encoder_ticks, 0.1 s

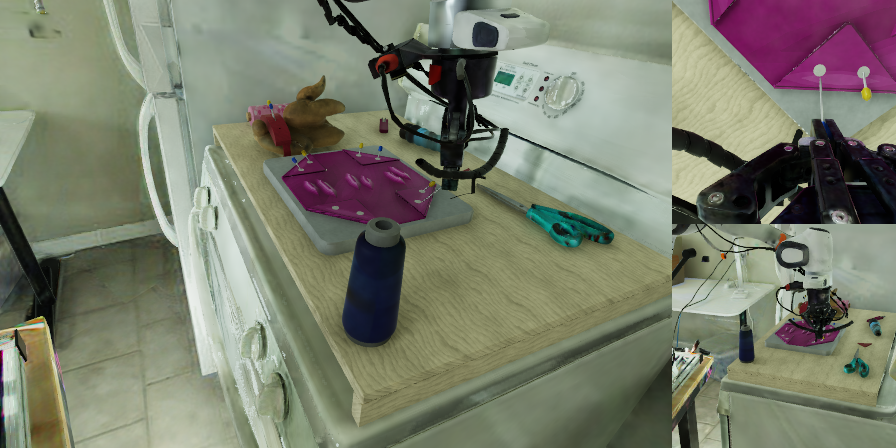R joints 5 16 -11 -102 -2 120 49, 640 -78 124, 4 -9 -100, 82 57 -2, 6. Camera 217 -372 348, 52 67 -53, 81 -59 5
2100,2226,1923,890,2024,3414,2606,6

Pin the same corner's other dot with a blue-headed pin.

2103,2216,1922,875,2021,3423,2615,0
